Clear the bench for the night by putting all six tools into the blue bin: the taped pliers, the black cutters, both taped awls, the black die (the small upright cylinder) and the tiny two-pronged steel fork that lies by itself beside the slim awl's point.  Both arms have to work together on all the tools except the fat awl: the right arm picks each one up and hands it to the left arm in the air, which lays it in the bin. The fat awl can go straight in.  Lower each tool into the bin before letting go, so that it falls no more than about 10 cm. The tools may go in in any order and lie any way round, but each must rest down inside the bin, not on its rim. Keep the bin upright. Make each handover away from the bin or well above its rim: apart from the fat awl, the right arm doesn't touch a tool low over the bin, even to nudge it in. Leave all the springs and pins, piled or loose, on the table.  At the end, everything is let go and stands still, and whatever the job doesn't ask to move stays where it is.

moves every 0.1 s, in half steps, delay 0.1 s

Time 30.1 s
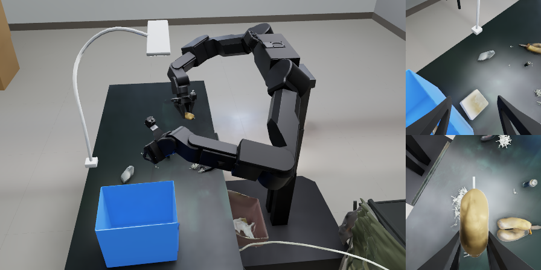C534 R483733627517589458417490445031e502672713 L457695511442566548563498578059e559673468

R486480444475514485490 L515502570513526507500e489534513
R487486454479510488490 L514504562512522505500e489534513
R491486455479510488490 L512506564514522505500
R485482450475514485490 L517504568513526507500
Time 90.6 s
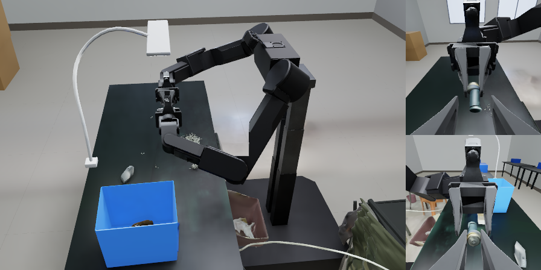C534 R466696589510510401400500490017e498683702 L466698588491510599600500509041e531709503

hold
hold
L500498500500500502460
L500498500500500500460
L500500500500500500473
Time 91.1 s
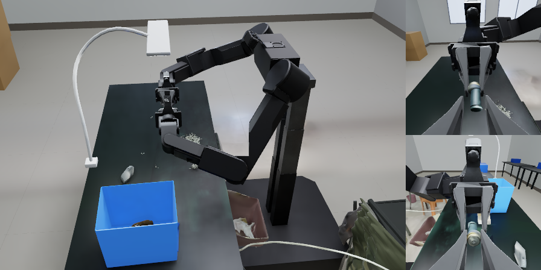C534 R466696589509510401400500490017e498683702 L466698588491510599600500509020e531709503

L500500500500500500489
L500500500500500500489
L500500500500500500489
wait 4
R500500500500500500525
R500500500500500500525
R500500500500500500522
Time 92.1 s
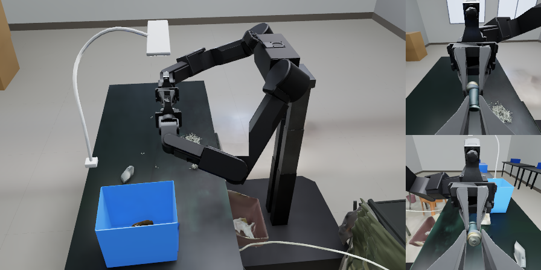C534 R466696589510510401400500490028e498683702 L466698588491510599600500509012e531709503

R498500500500502500505
hold
hold
hold
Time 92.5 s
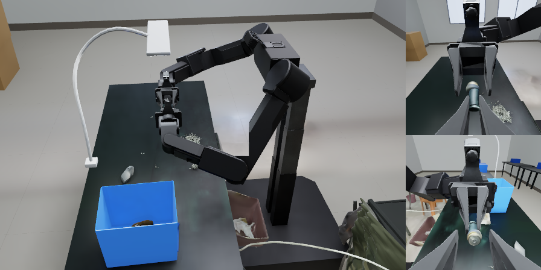C534 R466696589509510401400500490041e498683702 L466698588491510599600500509012e531709503

R501498512 L503498470
R497496526 L506494442
R494498536 L498498417492488495490
R492496535502502498500 L487504408487480493490
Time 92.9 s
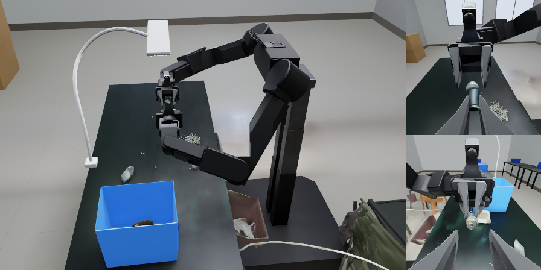C534 R466696592510511401400500490041e499683704 L467697583491510599600499509012e533707500

R493496527 L498500425488484495490
R495502530506504497500 L499500434487482493490
R497510532510506497500 L497504429485478488490
R499506528508506497500 L500500440487482493490
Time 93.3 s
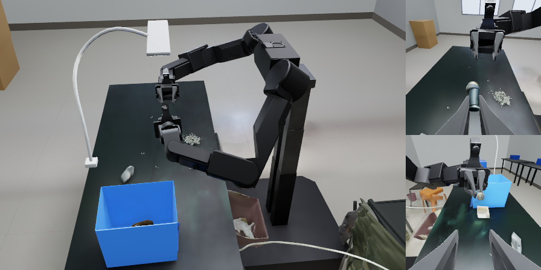C534 R465697598508514401400502492041e501681708 L464698568478519596597494524012e539701490

R502508520511506495500 L500502440487482493490
R507514513513506495500 L499502436485478490490
R509510511510504497500 L500502442487482493490
R507510513511504495500 L500498436487482493490
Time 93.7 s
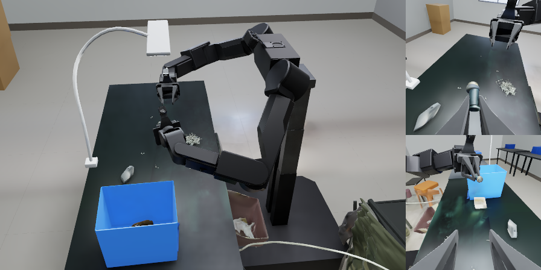C534 R465700603503522402400505498041e504678712 L462699555466530589592490539012e546696483

R505512515513506493500 L497500435485478490490
R505510513511504495500 L500500444487482493490
R505508513510504497500 L498498438487482493490
R503510512513506495500 L497500435487478491490
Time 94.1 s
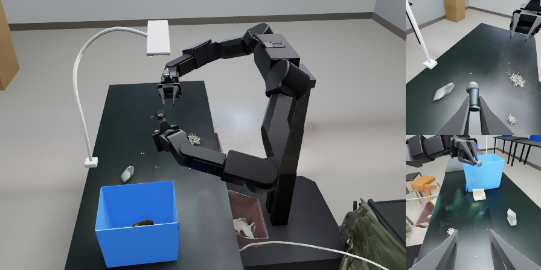C534 R465703606500530404400509503041e506677715 L460700544456540580584488553012e551691478

R507506511511504495500 L500498444487482493490
R505508513510504497500 L500498440487482493490
R503510512513506495500 L494500437485480490490
R505508511511504495500 L498498441487482493490
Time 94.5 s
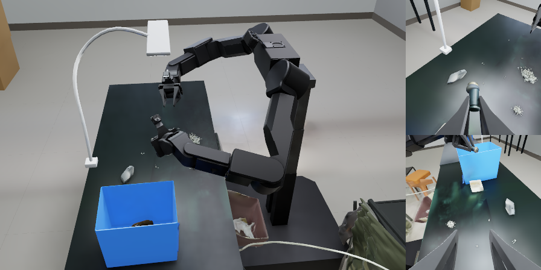C534 R465707609496538408401512509041e507675717 L458701532448551569575487565012e555687474

R505506513510504497500 L496494437487480493490
R503510512513506495500 L493496433485478490490
R505508511511506495500e507500507 L494494441487482493490e511488491
R505508513511506495500e507500507 L492490437484480494490e509488493
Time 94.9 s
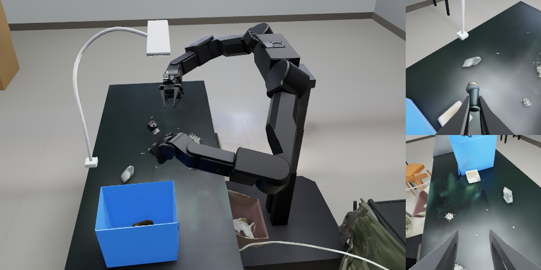C534 R466710612493547412402514515041e508674718 L457703520444561557564487576012e558683472

R505510513511506495500 L487492428485476492490
R507516513511504495500 L492494441487482493490
R509516511511506493500 L489490433486480495490
R509518511513506491500 L485494426485476492490
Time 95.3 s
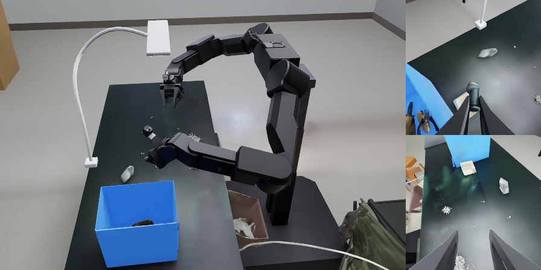C534 R465711615490554416403515521041e509673720 L456704509441569543552491585012e559681471

R513516511511504493500 L489498431487478491490
R507516513511504495500 L487498430489480493490
R507516513511506493500 L484502424489480493490
R507516513511506493500 L482502422491478491490
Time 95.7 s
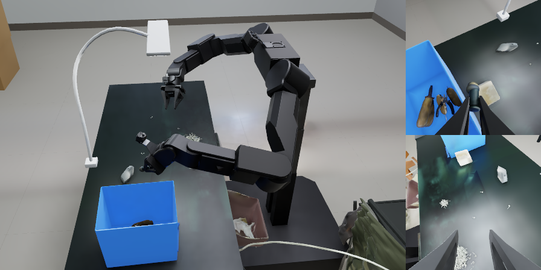C534 R466715618489561422405517527041e510672721 L453705497441575529539496592012e558679470

R509514511511504495500 L478504421491478493490
R507516513513506495500 L475508425493480493490
R507512511511506495500 L479512434497482494490
R507512513511504495500 L472516439498484496490
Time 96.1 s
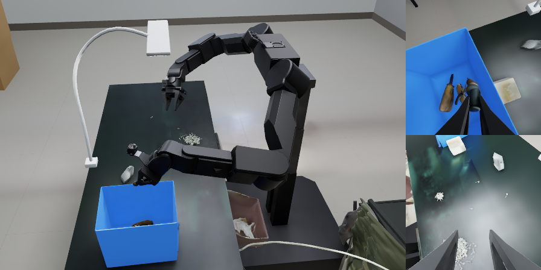C534 R466719621487568428407518533041e511672721 L449707482442580515525500597012e555677471

R507514515513506493500 L468520438498484496490
R503512512513506493500 L471516445500484496490
R505510511513504495500 L475526451500486496490
R503512514515506495500 L475540451500488496490
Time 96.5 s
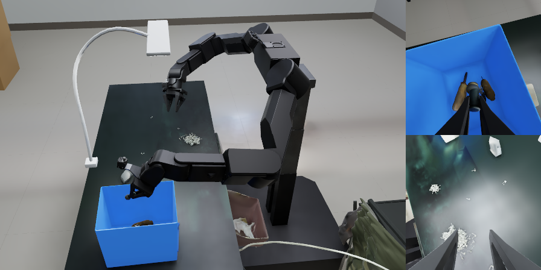C534 R467722624487575435410518539041e511671722 L444711471443582508515500599012e550677472

R503508508508504497500 L479536468502490496490
R503508510511506495500 L486544480500492496490
R502516518517508494500 L487552485498496498490
R504518519517508494500 L489566493500496496490
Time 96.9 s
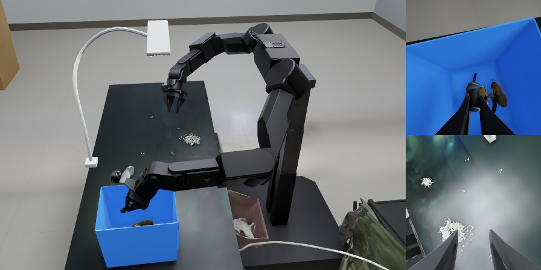C534 R467726627487581443413518546041e511671722 L441719465444583505509500600012e545678474

R504518519517508494500 L490568497e478526520
R504518517517508494500 L492568501e480528520
R502516516517508494500 L494572501504496496490
R503516514517506494500 L500576498501496494490
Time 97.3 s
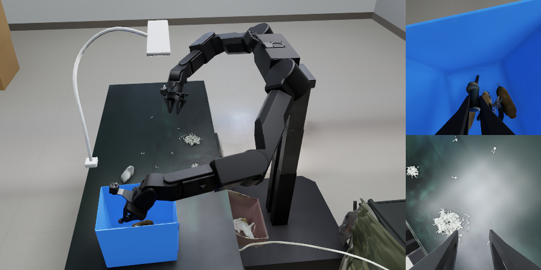C534 R468730633488589455418517555041e510671721 L438731464444583504508500600012e541682478

R503516512517506494500e493510489 L498572496501496494490
R503518510517506494500e491512487 L502546500
R506522503515508493500 L502522500
R510528501515506491500 L498496500500500502522
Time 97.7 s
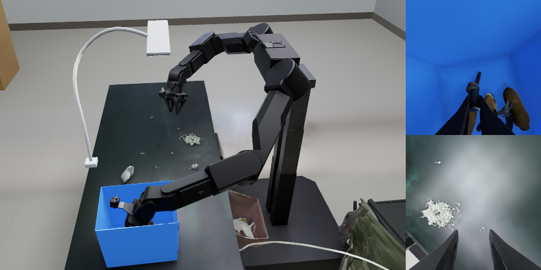C534 R467733639489594469423512563041e510671721 L439742464447585504506499600012e537685481

R514530501517504490500 L498494500500500502522
R512530505517506490500 L498496500500502500519
R510528505515506491500 L498494500
R505532509517508492500 L506474503
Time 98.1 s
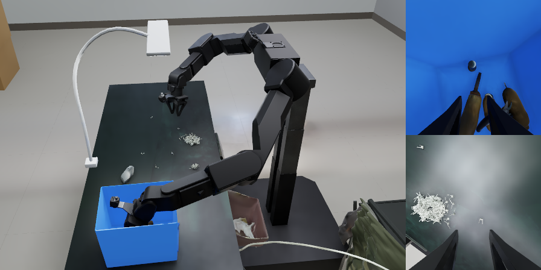C534 R469738642493598481428508568041e508672719 L439742464447585504506499600032e538685480

R503538510519508492500 L516452506498502500500
R502540504515506493500 L521428514498508504500
R504540502513506493500 L531428507498506502500
R504536502511504493500e480502478 L527440509
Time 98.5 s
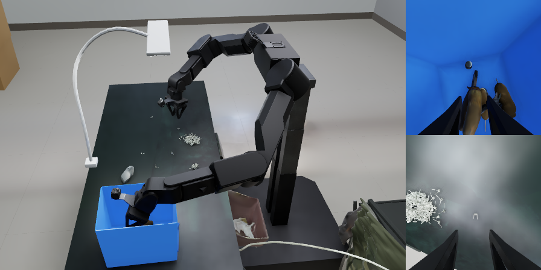C534 R469744646496600493432502574041e506673716 L441734466448585505507499600032e542684478

R506540499507502493500e480502478 L522440516498508500500
R502538498507502495500 L528438519498508498500
R492526495 L525438511
R495528489502500498500 L527438507498506502500
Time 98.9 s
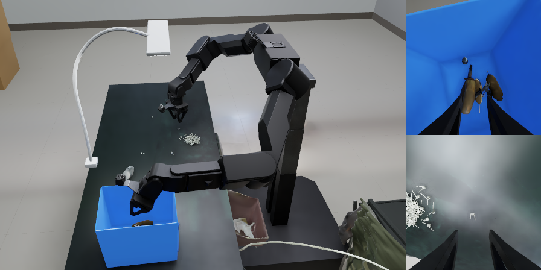C534 R471751649499600499435501576041e504674714 L446722469449586506510499599032e548681474

R499530490 L525446513500506500500
R501532490 L523450510
R507530491 L519462508498504500500
R509528491e488506483 L518472506
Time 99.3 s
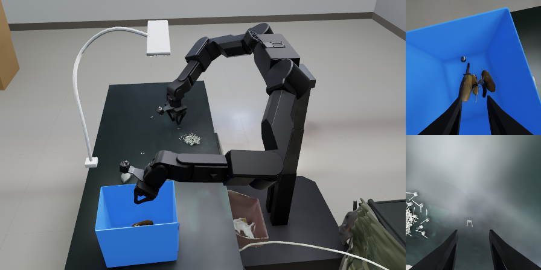C534 R469754649499600499436500576041e503675713 L450711471449586507512499599032e552678472

R507526489e486504482 L514476503
R505520488 L512476501498504500500
R493508487 L512478499
R493508485 L510480499
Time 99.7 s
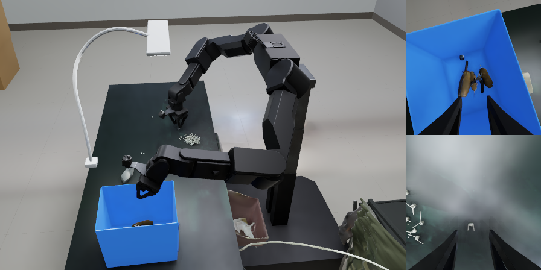C534 R471758649500600500435500576041e503676712 L452708472450587507514499599032e554677471

R497508488 L508480501e511476489
R499512486 L508480501e511472489
R501514486 L511480495
R501510486 L506482501
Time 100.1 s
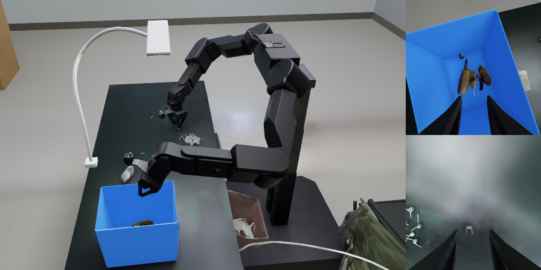C534 R470759649499600500436500576041e502676711 L453705472451587508514499599032e555674470

R503508488 L502490502
R503508488 L502494500
R503508488 L502494498
R503508488 L502494498
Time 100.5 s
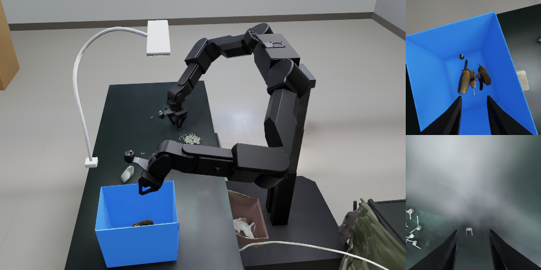C534 R470759649499600500435500576041e502676711 L454704472450586508514500599032e556673469

R503506490 L502494498
R503504494 L502494498
hold
hold
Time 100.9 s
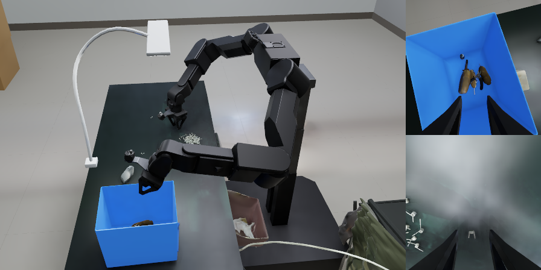C534 R470760648499600500435500576041e501677710 L454704472450586507514500599032e556673469

hold
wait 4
R500502498502498500485
R500504496502498500485
R500506496500498500492
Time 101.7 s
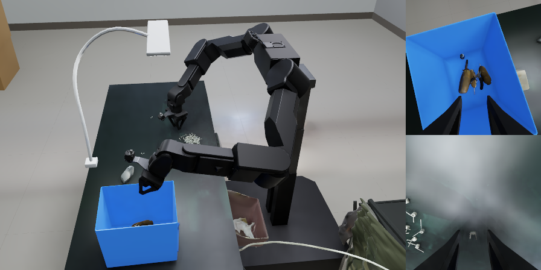C534 R470761647500600500434500575030e501677710 L454703472450586507514500599032e556673469

R498504498
R498504504
R498504502
hold
